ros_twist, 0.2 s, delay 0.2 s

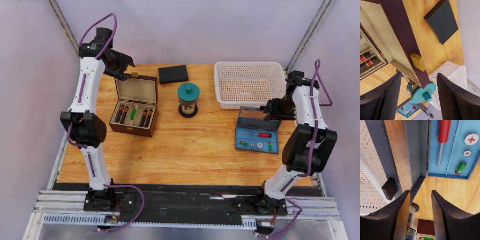R 347 -351 146, 13 0 -99, -98 13 -13, 30. L 491 244 256, 52 -7 -85, 78 -36 51, 50. Camera -167 0 976, 50 3 -86, 2 -100 -2

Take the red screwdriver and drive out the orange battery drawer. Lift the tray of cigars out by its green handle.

right_twist: {linear: {x: -0.021, y: -0.025, z: -0.139}, angular: {x: 0.01, y: 0.17, z: -0.01}}
right_gripper: {position: 0.029}
left_twist: {linear: {x: -0.042, y: 0.008, z: -0.029}, angular: {x: 0.24, y: -0.01, z: -0.38}}
left_gripper: {position: 0.034}
